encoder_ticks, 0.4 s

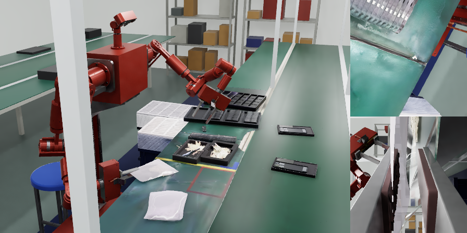R joints 74 -94 -42 -74 89 108 -32, 201 -266 11, 53 85 0, 0 -1 -100, 11. L joints -136 -84 126 -84 -70 125 -1, 347 242 105, -47 -24 -85, -72 -44 53, 81. Camera 896 -1679 841, -32 88 -34, 94 34 0
2894,975,1575,1208,3064,3279,1687,11,496,1096,3480,1089,1250,3473,2038,81

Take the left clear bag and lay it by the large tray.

2893,977,1572,1208,3067,3276,1687,0,495,1086,3444,1141,1221,3458,2045,80
